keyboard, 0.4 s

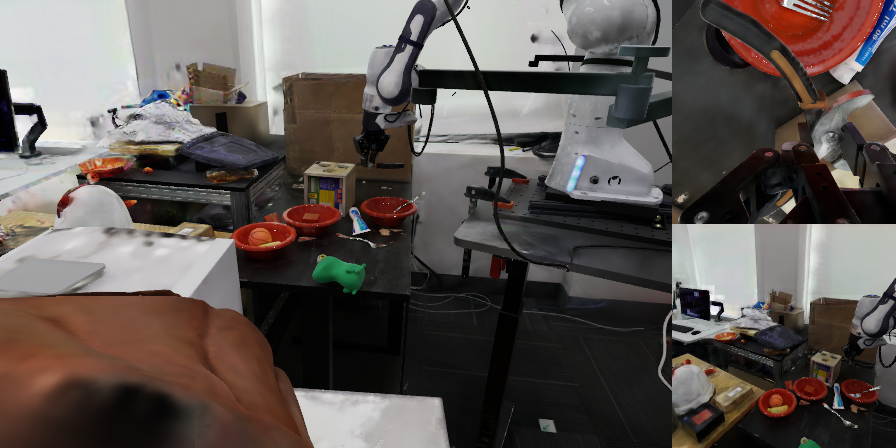R 103 381 1383, -9 99 11, -79 -1 -62, 27. Camera 558, 0 39 92, 100 0 0

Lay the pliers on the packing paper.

> d14 f28 w42 q6 x27
